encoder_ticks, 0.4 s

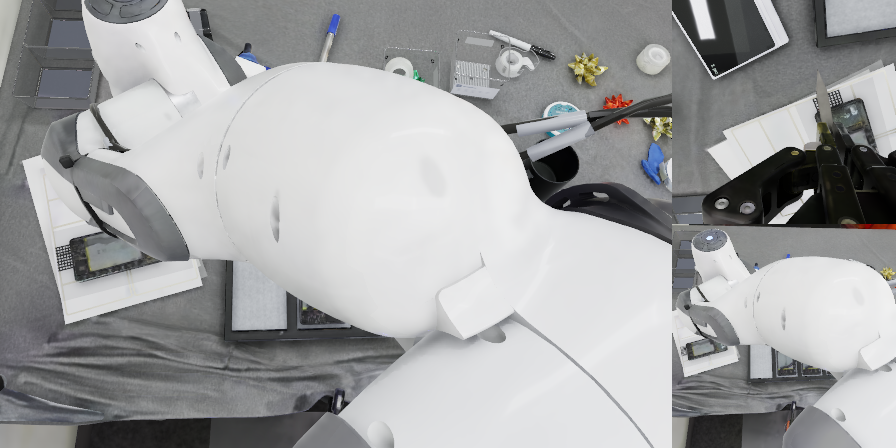R joints 26 18 8 -119 -1 140 -48, 493 341 193, 3 5 -100, -99 14 -2, 7. Camera 154 182 899, 35 -7 -93, -1 -100 7
2348,2254,2138,691,2033,3645,1497,7

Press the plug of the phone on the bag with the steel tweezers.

2287,2165,2124,625,2070,3602,1387,0
